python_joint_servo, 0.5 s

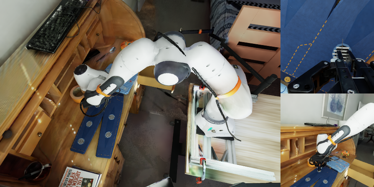R joints 3 48 -2 -89 2 138 56, 697 15 169, -1 0 -100, 84 55 -1, 14. Camera 315 458 1109, 11 -52 -85, -98 -20 0
arm.servo_j([0.052, 0.830, -0.037, -1.556, 0.031, 2.403, 0.985])
arm.gripper.move(0.014)

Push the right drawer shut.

arm.servo_j([-0.030, 0.610, -0.027, -1.893, 0.015, 2.519, 0.791])
arm.gripper.move(0.015)
